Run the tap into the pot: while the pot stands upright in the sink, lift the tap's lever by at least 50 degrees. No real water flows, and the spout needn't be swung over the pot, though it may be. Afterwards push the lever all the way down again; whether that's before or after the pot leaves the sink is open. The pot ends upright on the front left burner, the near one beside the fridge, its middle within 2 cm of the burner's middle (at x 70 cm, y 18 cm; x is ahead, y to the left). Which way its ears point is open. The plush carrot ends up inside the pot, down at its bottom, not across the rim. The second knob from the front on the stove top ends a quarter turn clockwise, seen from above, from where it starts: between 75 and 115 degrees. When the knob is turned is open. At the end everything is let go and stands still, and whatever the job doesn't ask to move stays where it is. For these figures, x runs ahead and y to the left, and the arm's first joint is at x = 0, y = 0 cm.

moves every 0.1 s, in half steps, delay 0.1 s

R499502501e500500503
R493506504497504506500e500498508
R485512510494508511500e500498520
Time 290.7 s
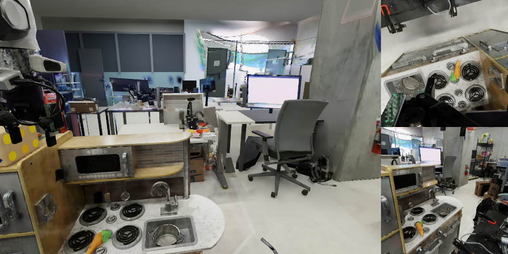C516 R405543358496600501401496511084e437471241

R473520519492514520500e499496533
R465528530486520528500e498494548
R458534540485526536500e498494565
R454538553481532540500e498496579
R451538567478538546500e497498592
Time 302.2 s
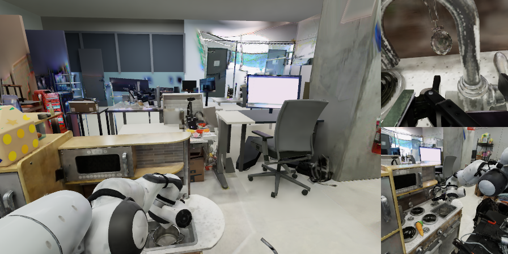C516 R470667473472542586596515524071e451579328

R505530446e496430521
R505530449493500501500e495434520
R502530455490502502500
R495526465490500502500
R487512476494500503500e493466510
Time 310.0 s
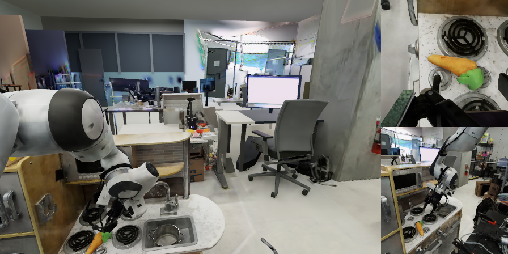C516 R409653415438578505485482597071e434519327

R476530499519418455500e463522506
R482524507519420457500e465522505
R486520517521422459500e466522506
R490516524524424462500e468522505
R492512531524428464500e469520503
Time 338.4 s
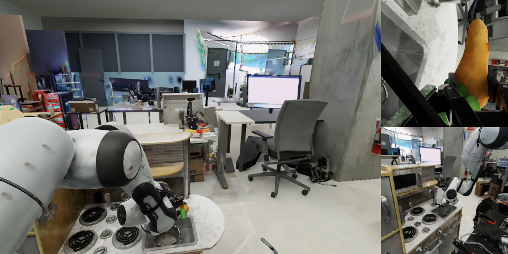C516 R494656446559545567532411532036e449537332

R501516504487488490490e507514501
R500514503491492494490
R500514503493496499490
R500514500494496500490
R500516500494496500490
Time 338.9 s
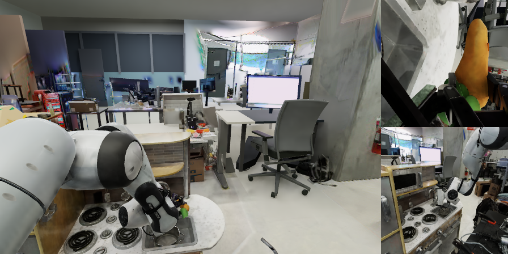C516 R494656446558545568525411537036e450538332

R503514500
R503510500
R501506501
hold
hold
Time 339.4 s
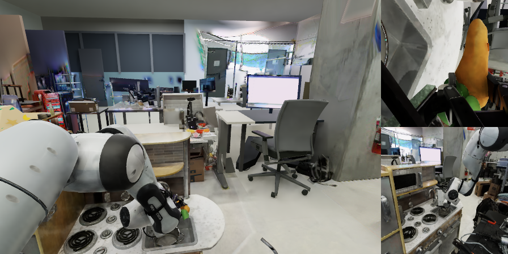C516 R494658446557546568524412540036e451539332

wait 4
R499500504e499504501
R499506516500502500490e500520503
R500516534499502499490e500544506
R499528552e501574507
R499540566499506499490e501602507
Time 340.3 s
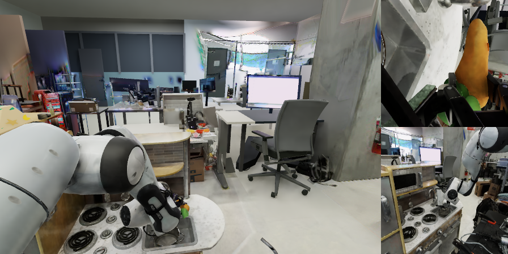C516 R494658450557546568523412541036e451543332

R497548575e504624504
R494552578e504640499
R488550575e504646490
R487544568503500503490e504644484
R487536560e504634479
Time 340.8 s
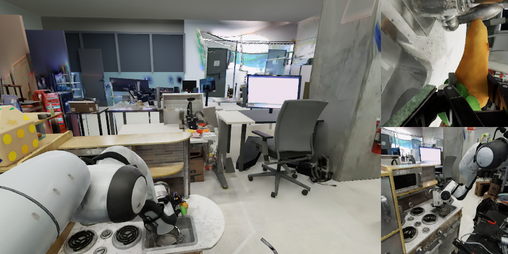C516 R492665461558547567523412541036e451559332

R488528547e503616477
R492518534e503592480
R495512523e503564483
R497508514
R499510504
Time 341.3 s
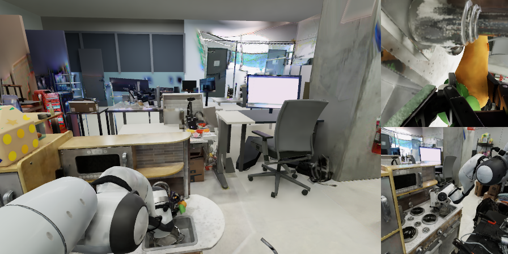C516 R490667467557545568523411540036e451573330

R500512500
R501512499
R500512497
R500510497
R500510494
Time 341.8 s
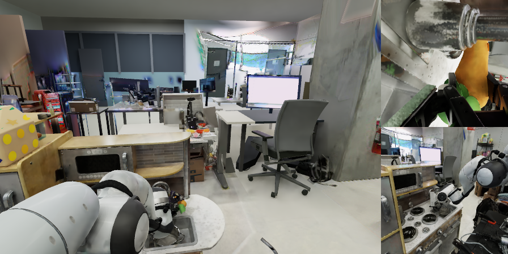C516 R490667468557545568524411539036e451575330

R500510494
R500510494
R500510494
R500508494
R500508494
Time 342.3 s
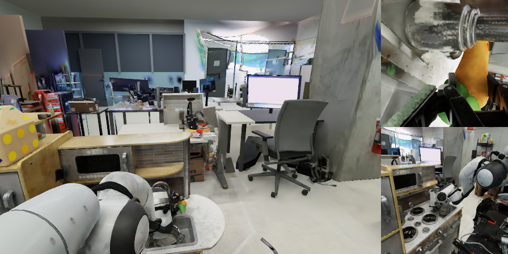C516 R490668468558546568524411539036e451576329

R500508494
R501506493e500492503
R504502490e501476507
R510494482e502450513
R514484472e502420518
R519470457499500499490e502384524
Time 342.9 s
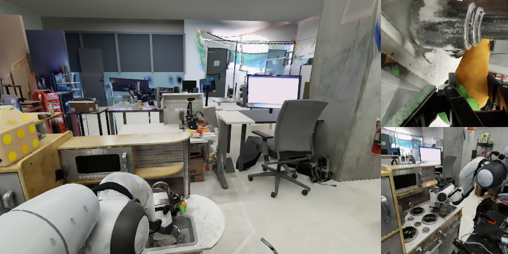C516 R490669467557546568524411540036e452573330

R522454443e500352525
R523438428e497330523
R519426418e495316517
R513416412e489314509
R506408414e487322502
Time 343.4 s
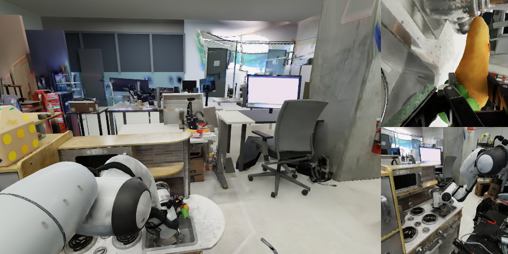C516 R494668457556548567524413543036e453559332

R503408422507502499490e486340495
R501414439508502500490e484366493
R498424459510502498490e484398493
R498432476510502498490
R500438489511502497490
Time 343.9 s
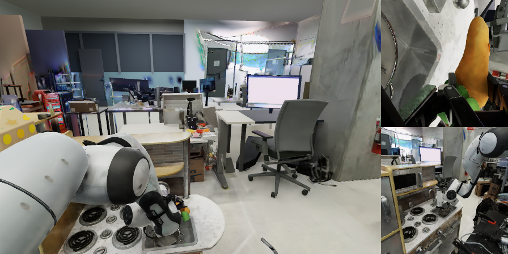C516 R494663448556550566525414544036e453545332

R499442496511502497490
R500444500513502496490
R500444503513500496490
R497450503511500497490
R497464497507502499490
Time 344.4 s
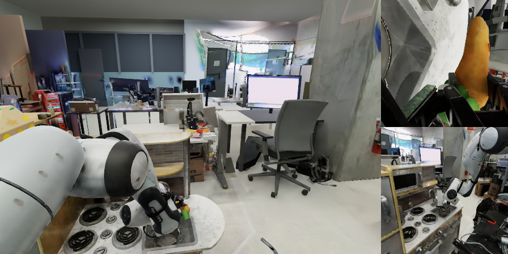C516 R494658448557547568523412541036e452541332

R501482493
R503496491
R504508493
R503510497
R501508501
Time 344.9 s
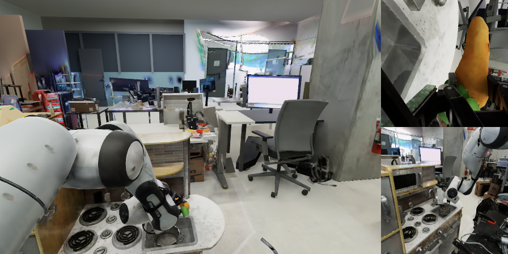C516 R494655447558546568524411540036e451537332

R500506506
R500504506
R500504506
R500504506
R500504506
R500504506
R500504506
R500504506
R500504506
R500506503
R500504503
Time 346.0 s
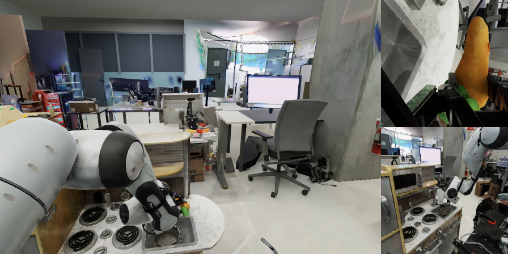C516 R494655447558545568524411539036e451537332

hold
hold
hold
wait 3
R500502497499500501490e503498500
R500502494500504506490e503496500
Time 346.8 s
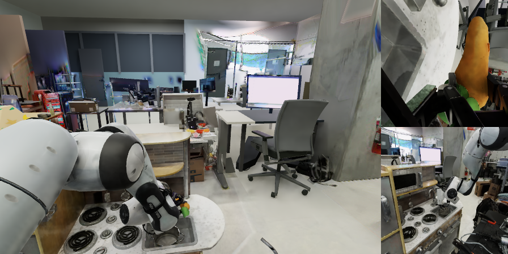C516 R494656448558545568524411539036e451538332

R501504490503510511490e504496499
R501508487504516518490e504494499
R501510482509522525490e504494499
R503512477513530532490e506492497
R501514473515536539490e507490496
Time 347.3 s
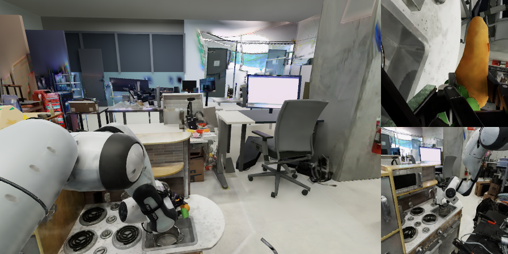C516 R494657446560548564533412535036e451538332

R498516467517542545490e508488497
R495516465520548551490e510484496
R492516462525554555490e510482496
R488514461528560558490e511478494
R485512461529566559490e511476494
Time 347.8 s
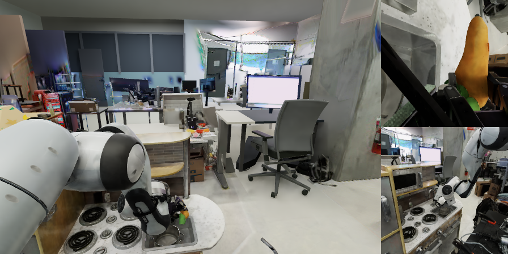C516 R494661441563559550565425507036e451538332

R480510458532570562490e510472493
R475508459533574563490e511470491
R471504458535578565490e511466491
R468502458535584565490e511464491
R464500459535588565490e510462490
